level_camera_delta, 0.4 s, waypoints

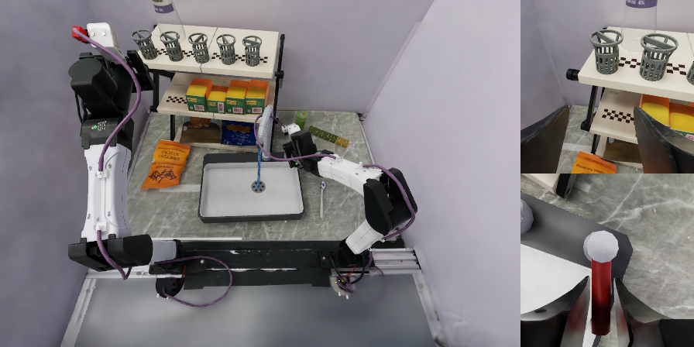R 153 764 531, -18 67 72, 91 -17 38, 26. L -338 366 542, -13 -9 99, 99 0 13, 69. Camera 864, 2 86 51, 100 -2 0

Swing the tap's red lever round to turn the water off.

R505506497499502499486 L500499500501501500499
